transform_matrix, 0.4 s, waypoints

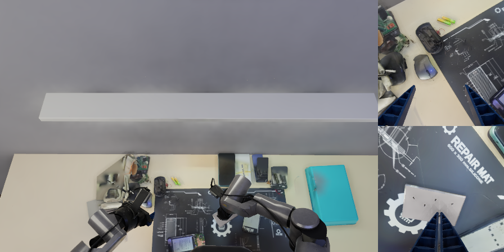R 370 -119 28, -1 1 -100, 72 -69 -2, 2. L 359 236 114, 47 -27 -84, -49 -87 0, 74. Camera 63 22 1362, 48 3 -87, 3 -100 -2
right matrix: 0.693 0.720 -0.015 0.370 0.721 -0.693 0.007 -0.119 -0.005 -0.016 -1.000 0.028; gripper: 0.002
left matrix: 0.730 -0.494 0.473 0.359 -0.414 -0.870 -0.269 0.236 0.544 0.001 -0.839 0.114; gripper: 0.074

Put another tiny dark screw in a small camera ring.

right matrix: 0.695 0.719 -0.009 0.405 0.719 -0.695 0.010 -0.267 0.001 -0.013 -1.000 0.031; gripper: 0.000
left matrix: 0.729 -0.495 0.473 0.359 -0.415 -0.869 -0.269 0.236 0.544 -0.001 -0.839 0.114; gripper: 0.076
